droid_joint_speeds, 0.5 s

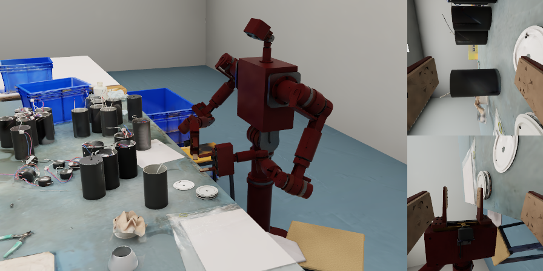R joints 127 -73 -136 -89 84 40 43, 367 23 100, 28 93 -25, -7 -24 -97, 69. L joints 58 74 16 -105 59 95 -9, 379 150 94, 99 -12 -8, -8 0 -100, 60. Camera 948 1740 843, -32 -88 -34, -94 34 0

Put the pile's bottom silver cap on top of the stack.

[0.00, 0.00, 0.00, 0.00, -0.02, 0.01, 0.02, 0.06, -0.03, 0.09, -0.38, -0.24, -0.64, -0.04, 0.42, 0.20]
